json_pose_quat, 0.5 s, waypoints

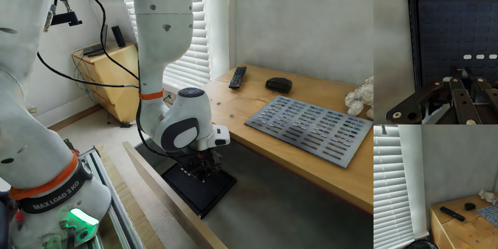R 364 -56 -155, 3 -1 -100, -8 100 -1, 12. Camera 121 -403 407, 40 69 -60, 79 -60 -16
{"arm": {"position": [0.364, -0.056, -0.155], "rotation": [0.013, -0.039, 0.999, -0.004], "gripper": 0.012}}

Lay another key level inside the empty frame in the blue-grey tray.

{"arm": {"position": [0.360, -0.055, -0.144], "rotation": [0.006, -0.049, 0.999, -0.001]}}
